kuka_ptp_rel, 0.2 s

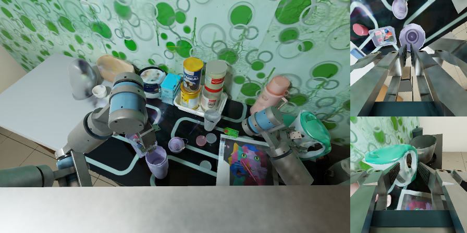R joints 120 -75 -119 -91 -37 121 99, 366 -549 347, 8 -85 -52, -98 3 -21, 47. L joints -118 -106 156 -112 -25 136 -29, 307 98 414, 4 2 -100, -82 -57 -5, 9. Torso joints 186. Base. Camera 55 -2 1006, 57 0 -82, -1 -100 0

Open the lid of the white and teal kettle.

R: PTP_REL {A1 8.81, A2 -3.10, A3 9.47, A4 -8.39, A5 8.62, A6 8.92, A7 -3.40}
R: GRIP(48.5)
L: GRIP(7.7)
SET_base({forward 0.0, left 0.0, turn_left 0.08})
